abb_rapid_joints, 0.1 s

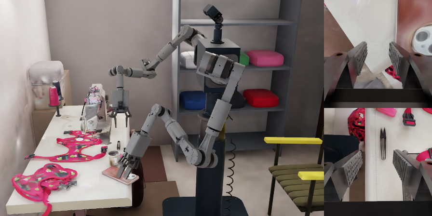R joints -53 77 69 -86 64 85 -50, 497 -87 98, -3 49 -87, 100 6 0, 50. L joints 67 90 -51 -109 7 108 -11, 458 370 56, 47 26 -85, -55 -66 -51, 36. Torso joints 103. Base. Camera 334 1683 846, -3 -94 -34, -100 4 0
T_ROB_R: MoveAbsJ [-52.8,77.1,68.8,-85.9,64.3,85.5,-50.2], vmax, fine, tool0;
T_ROB_R: g_MoveTo 49.7;
T_ROB_L: MoveAbsJ [67.4,90.2,-51.2,-109.3,7.2,108.3,-11.1], vmax, fine, tool0;
T_ROB_L: g_MoveTo 36.5;
Set_torso [103.0];
Set_base [0.0,0.0,0.0];

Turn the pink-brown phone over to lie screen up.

T_ROB_R: g_MoveTo 50.3;
T_ROB_L: MoveAbsJ [68.0,88.5,-40.2,-110.1,13.8,109.3,-15.5], vmax, fine, tool0;
T_ROB_L: g_MoveTo 38.0;
